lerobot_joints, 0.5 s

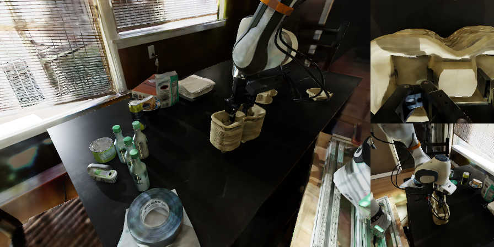R joints 12 8 -23 -154 13 160 2, 398 -90 133, -1 3 -100, 41 91 2, 57. Camera 199 506 540, 50 -64 -58, -80 -59 -4
{"j1.pos": 12.0, "j2.pos": 7.7, "j3.pos": -23.1, "j4.pos": -153.7, "j5.pos": 13.3, "j6.pos": 159.5, "j7.pos": 2.1, "grip.pos": 64}

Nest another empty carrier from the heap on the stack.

{"j1.pos": 10.3, "j2.pos": 12.3, "j3.pos": -20.4, "j4.pos": -152.7, "j5.pos": 18.0, "j6.pos": 162.8, "j7.pos": -1.6, "grip.pos": 25}
